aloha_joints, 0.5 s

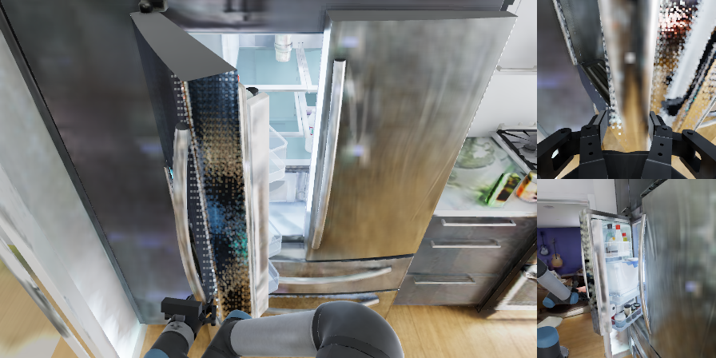R joints -117 -92 139 -166 -145 55, 249 334 233, 86 -12 -50, -14 -99 1, 45. Camera -268 146 1106, 77 0 -64, 0 -100 0
[-2.046, -1.603, 2.421, -2.906, -2.531, 0.955, 0.53]

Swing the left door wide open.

[-1.882, -1.395, 2.113, -2.536, -2.663, 1.292, 0.53]
